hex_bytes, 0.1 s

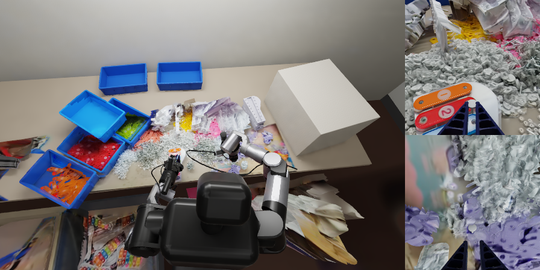R 232 1223 506, 13 99 9, -9 -8 99, 15. L -133 1210 500, 23 29 93, 97 0 -24, 10. Camera 1284, 2 88 48, 100 -2 0

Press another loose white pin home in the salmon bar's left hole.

7E47F58358147F27E4D7D7E380B808800800800FFF
